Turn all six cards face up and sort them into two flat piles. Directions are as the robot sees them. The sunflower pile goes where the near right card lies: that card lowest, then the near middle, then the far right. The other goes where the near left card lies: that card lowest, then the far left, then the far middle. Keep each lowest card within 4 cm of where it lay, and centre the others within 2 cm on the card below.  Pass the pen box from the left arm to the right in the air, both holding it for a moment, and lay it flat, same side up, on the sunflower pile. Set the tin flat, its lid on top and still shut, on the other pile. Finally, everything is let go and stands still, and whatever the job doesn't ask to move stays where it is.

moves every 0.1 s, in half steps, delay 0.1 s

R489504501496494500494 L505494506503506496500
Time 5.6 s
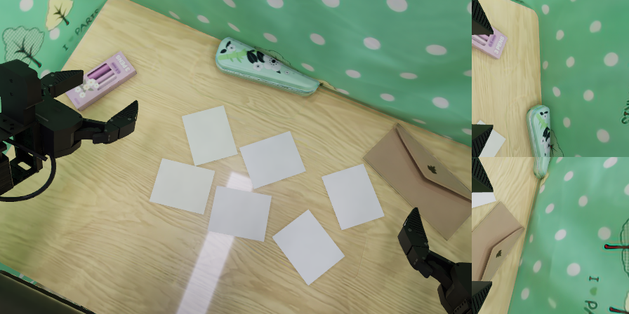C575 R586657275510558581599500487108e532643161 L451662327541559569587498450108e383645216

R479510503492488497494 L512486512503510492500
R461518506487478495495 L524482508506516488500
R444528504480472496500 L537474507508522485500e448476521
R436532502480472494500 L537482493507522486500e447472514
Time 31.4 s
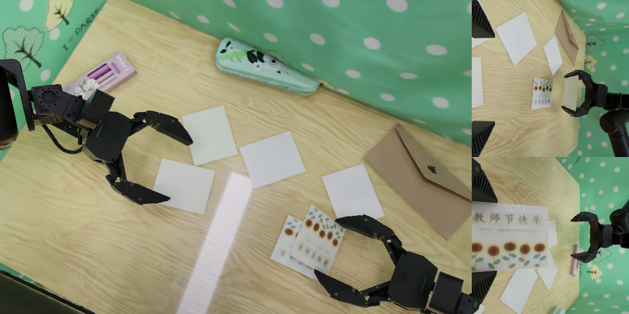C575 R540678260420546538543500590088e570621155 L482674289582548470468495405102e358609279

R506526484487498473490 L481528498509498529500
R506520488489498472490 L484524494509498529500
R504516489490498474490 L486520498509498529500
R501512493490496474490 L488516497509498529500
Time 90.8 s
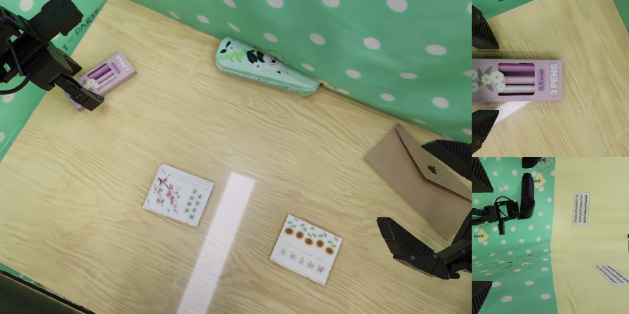C575 R548615281419483556557500582108e578615160 L426691339516598513562500421076e359604283

L503502501500500500474e498488505
R493510503498498496480 L501500502500500500483e498484505
R488518508497498493480 L498500501500500500491
R477532517493496486484 L502488499500506500491
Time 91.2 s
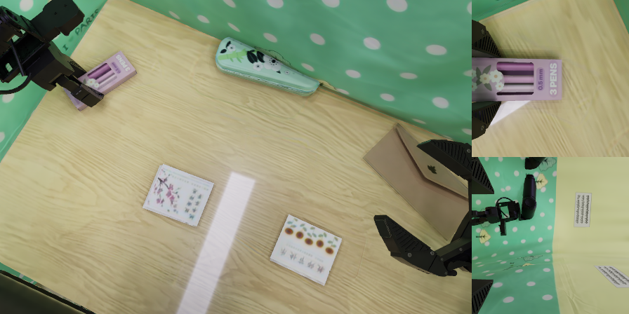C575 R548616281418485556556500583100e579615161 L427692339516598513562500421056e359603284

R466542523491494482492 L505478497500510500491
R461546525491494482500 L522470494502514499490
R457550527490494485500 L533468486502518499490
R466536521495496489500 L534474488500516500490
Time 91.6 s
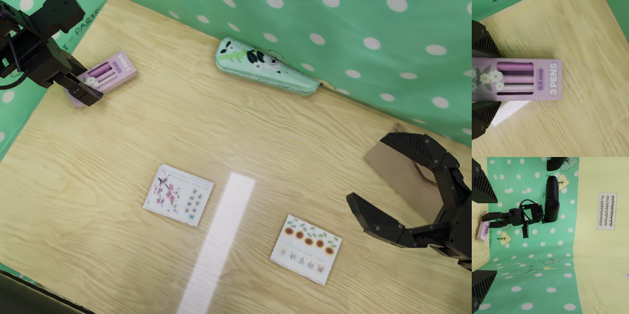C575 R541625286416499554554498584088e582614165 L429687338517598511555500417056e360602285

R466536521495496489500 L543476484500514500490
R461546525494496487500 L557476480502516499490e523498525
R464540522495496489500e497522526 L557478480501516497490e521492525
R466538523495496489500 L553482481502516499490
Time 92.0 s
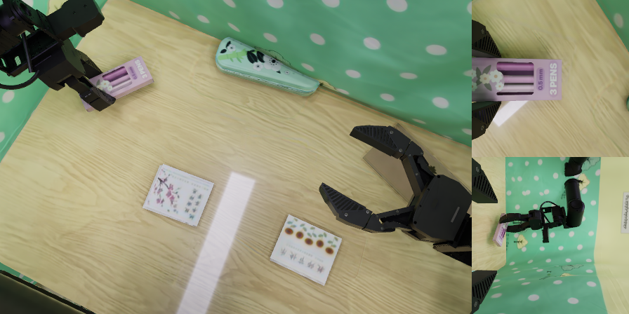C575 R534635290415509551551498586088e583616170 L438683334518598509546500411056e364603289

R462542527494496487500 L561484475500518500490
R463538524495496489500 L562484472500516500490
R462538523495494489500 L562486477502516499490
R460544523494494487500 L566488475500516500490e541494534
